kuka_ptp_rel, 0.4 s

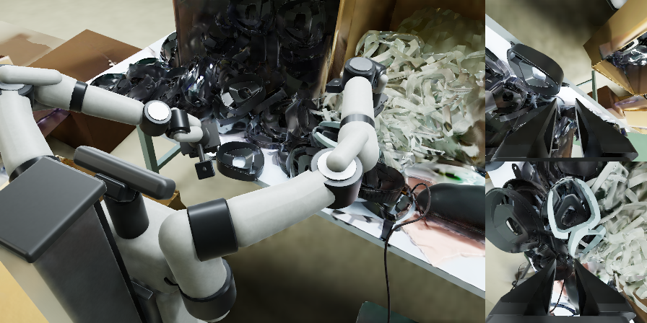R joints -90 39 -63 -64 2 32 -91, 553 -267 171, 7 3 -100, 96 -27 6, 30. L joints -112 58 -99 -131 -10 18 -58, 364 87 90, 44 7 -90, -57 79 -22, 30. Camera -304 -370 843, 63 33 -70, 46 -89 0

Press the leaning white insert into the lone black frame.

R: PTP_REL {A1 -0.19, A2 -2.48, A3 0.36, A4 3.51, A5 -0.72, A6 0.75, A7 -0.01}
R: GRIP(30.8)
L: PTP_REL {A1 -1.95, A2 -1.11, A3 -1.57, A4 1.20, A5 0.87, A6 -1.52, A7 1.94}
L: GRIP(31.7)
